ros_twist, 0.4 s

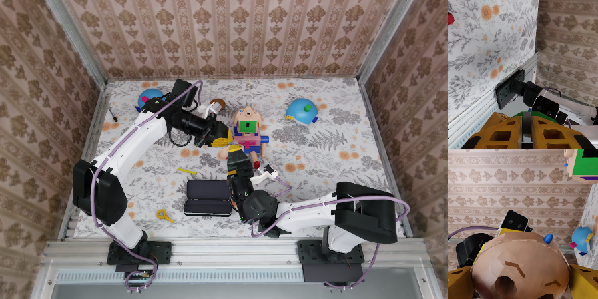R 227 0 256, 97 24 10, 10 2 -99, 70. L 274 13 256, -15 -86 -49, 5 -50 87, 5. Camera -154 6 958, 49 2 -87, 0 -100 -3

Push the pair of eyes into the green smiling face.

right_twist: {linear: {x: 0.001, y: 0.000, z: 0.000}, angular: {x: 0.00, y: 0.00, z: 0.00}}
right_gripper: {position: 0.029}
left_twist: {linear: {x: -0.010, y: -0.002, z: -0.002}, angular: {x: 0.01, y: 0.01, z: -0.01}}
left_gripper: {position: 0.000}
